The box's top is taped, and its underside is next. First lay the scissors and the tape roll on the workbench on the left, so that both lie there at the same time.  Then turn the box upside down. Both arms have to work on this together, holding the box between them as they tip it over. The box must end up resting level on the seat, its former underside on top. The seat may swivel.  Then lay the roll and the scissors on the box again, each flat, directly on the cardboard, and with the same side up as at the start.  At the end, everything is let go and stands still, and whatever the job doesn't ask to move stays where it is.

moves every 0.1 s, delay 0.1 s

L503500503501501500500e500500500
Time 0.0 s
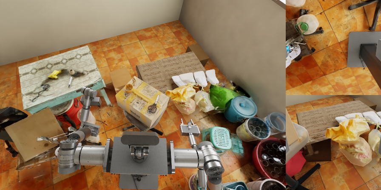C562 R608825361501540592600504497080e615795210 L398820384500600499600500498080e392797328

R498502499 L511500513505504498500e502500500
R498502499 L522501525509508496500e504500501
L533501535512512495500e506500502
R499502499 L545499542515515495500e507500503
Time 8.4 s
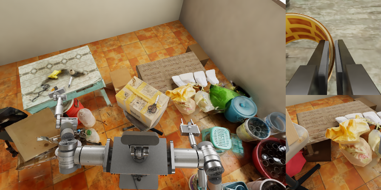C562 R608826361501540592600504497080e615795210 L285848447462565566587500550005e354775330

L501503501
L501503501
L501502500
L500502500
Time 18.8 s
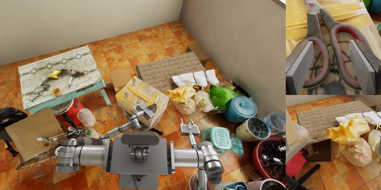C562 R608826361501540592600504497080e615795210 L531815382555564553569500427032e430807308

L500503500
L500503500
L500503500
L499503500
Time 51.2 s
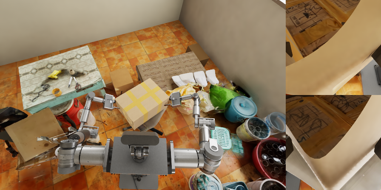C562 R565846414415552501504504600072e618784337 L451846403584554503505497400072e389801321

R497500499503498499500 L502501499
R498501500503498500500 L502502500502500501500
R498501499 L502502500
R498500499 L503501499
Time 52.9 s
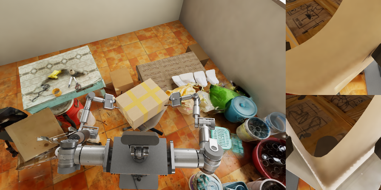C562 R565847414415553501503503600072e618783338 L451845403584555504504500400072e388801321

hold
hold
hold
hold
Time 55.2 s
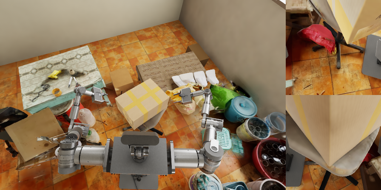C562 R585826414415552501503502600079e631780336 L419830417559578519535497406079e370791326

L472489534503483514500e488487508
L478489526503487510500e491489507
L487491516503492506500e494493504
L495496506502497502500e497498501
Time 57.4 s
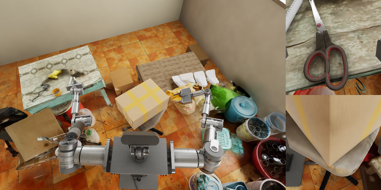C562 R585826414415552501503502600079e631780336 L328847464473566570594504533080e379786336

L497519498503494497500e508499504
L500511499502497498500e505500502
L502505500e502500501
L501502499
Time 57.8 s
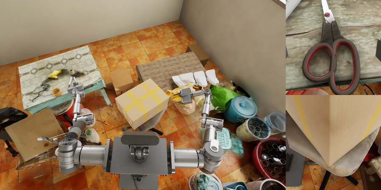C562 R585826414415552501503502600079e631780336 L327853463471565571592500539080e381785337

hold
hold
hold
L500501501500500500460
L500502501500500500460
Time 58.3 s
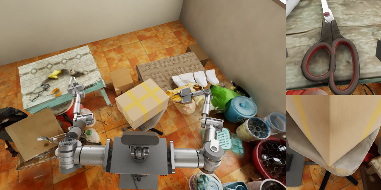C562 R585826414415552501503502600079e631780336 L328853463471564571592500539061e381785337

L499502501500500500460
L499501501500500500477
L499502501500500500491
L499502502
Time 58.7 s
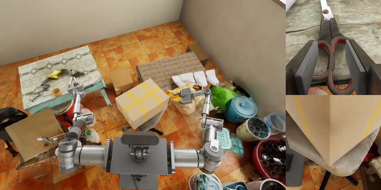C562 R585826414415552501503502600079e631780336 L328854463471565571592499539023e381784338

L499502501
L499501501
L498502501
L499501501
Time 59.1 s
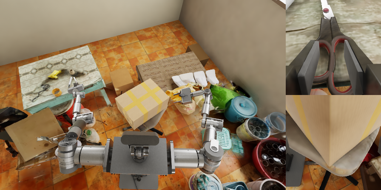C562 R585826414415552501503502600079e631780336 L327855464471565571592499539022e381783339

L499501501
L500502501
L500503500
L500502500
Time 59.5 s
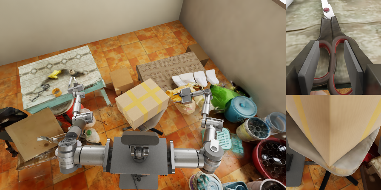C562 R585826414415552501503502600079e631780336 L327856464471565571592499539022e381782339

L500502500
L500502500
L500503500
L500503500
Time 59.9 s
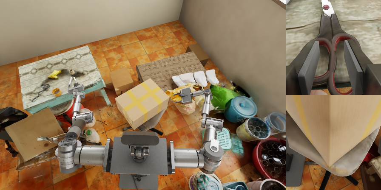C562 R585826414415552501503502600079e631780336 L327857464471565571592499539022e381782340

L499502500
L500502500
L500502501
L500502501
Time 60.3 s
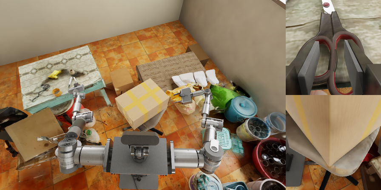C562 R585826414415552501503502600079e631780336 L327858464471565571592499539022e380781340

L500502500
L500502500
L500503500
L499502500
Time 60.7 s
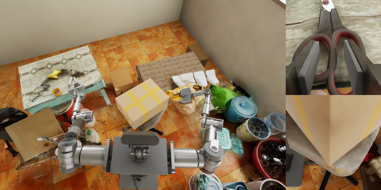C562 R585826414415552501503502600079e631780336 L327859464471565571592499539022e380780341

L499502500
L500502500
L500503500
L500502501
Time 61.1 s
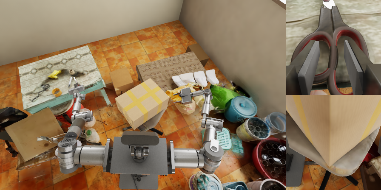C562 R585826414415552501503502600079e631780336 L327860464471565571592499539022e380779342

L499502500
L500502500
L500502500
L500502500
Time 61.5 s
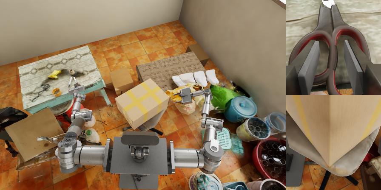C562 R585826414415552501503502600079e631780336 L327860464471564571592499539022e379778343

L500503500
L500500500
L500500500
hold
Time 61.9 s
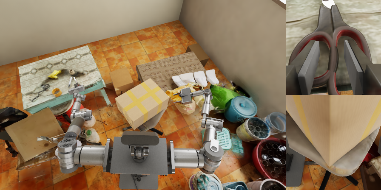C562 R585826414415552501503502600079e631780336 L327860465470564571592499539022e379777343

hold
L500499500500500500478
L501499500500500500478
L500491500501499499492
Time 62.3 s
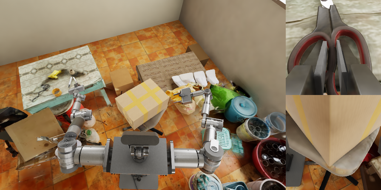C562 R585826414415552501503502600079e631780336 L327860465470564571592500539008e380778342

L501481501501500499492
L511466498501501499493
L520455494500502500493
L530455491501504499493
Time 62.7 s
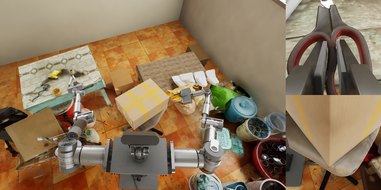C562 R585826414415552501503502600079e631780336 L330846464472565571593500537008e385786337

L534458490501506499493
L537462488501506500493
L539462488501506500493
L541464488501506499493
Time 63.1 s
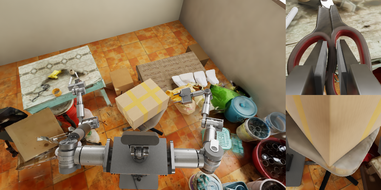C562 R585826414415552501503502600079e631780336 L345830459478564573596499529008e393794331

L540462489501506500493
L539462489500506500493
L539462489500506500493
L523477494501504500493
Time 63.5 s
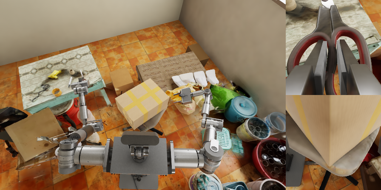C562 R585826414415552501503502600079e631780336 L361814454485565575598499521008e399797328

L508493498
hold
hold
hold
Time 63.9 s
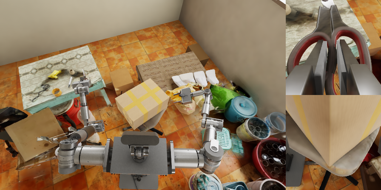C562 R585826414415552501503502600079e631780336 L363812453486564576598499519008e401797328

hold
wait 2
L504499501e500500500
L515497504500502500493e501500500
L530495508500505501493e502500500
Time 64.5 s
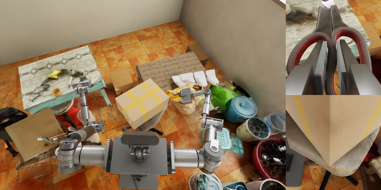C562 R585826414415552501503502600079e631780336 L366812454486564576598499518008e401797328

L547492510501508502493e503501500
L562491511501510502493e504502499
L575491509500511502493e505502500
L587491505500513502493e506502500
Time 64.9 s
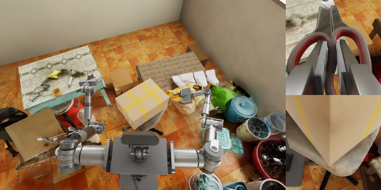C562 R585826414415552501503502600079e631780336 L390808457495563577600502505008e403798328

L598492499501515501493e508503499
L606494490501516501493e509503498
L611497481500517501493e510503498
L613499472500517501493e511503499
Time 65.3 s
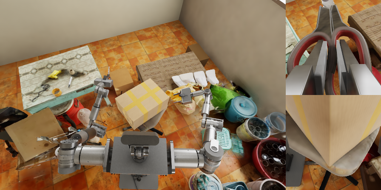C562 R585826414415552501503502600079e631780336 L433806453511563577599503483008e406799328

L612500463500517500493e512503498
L608502454500518500493e512503498
L601503448499517500493e513502498
L592504443499516500493e513502497
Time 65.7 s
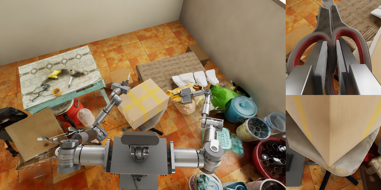C562 R585826414415552501503502600079e631780336 L477807434529564572592503460008e411800327

L582504441499515499493e512502497
L571505442498513499493e511502496
L558504447499511499493e510502497
L545503455499510499493e508502497
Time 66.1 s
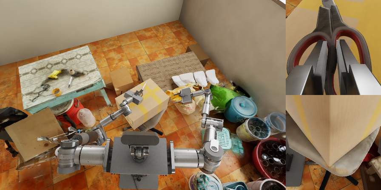C562 R585826414415552501503502600079e631780336 L506808411543564564583501444008e415801326

L531503466499507500493e506501498
L518501480499504500493e505500499
L508500492e502500500
L502500499
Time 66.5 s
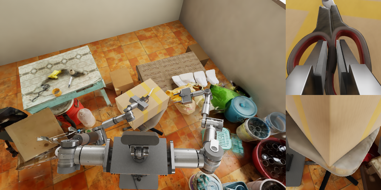C562 R585826414415552501503502600079e631780336 L514809401547565560579500438008e418801324

L500499500
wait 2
L500501500
L500502500
L500503500e507506490
L500503500e509507487
L501503499
L500503499
